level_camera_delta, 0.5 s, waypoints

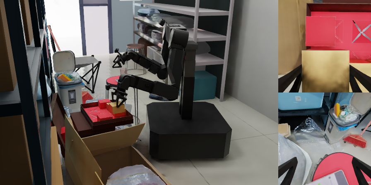R -212 571 2267, -85 52 10, 0 -19 98, 99. L -148 668 1617, -35 91 -24, -40 9 91, 80. Base. Camera 790, 0 34 94, 100 0 0

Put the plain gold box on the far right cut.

R500500500500500500499 L380498625500502502497 B500500500
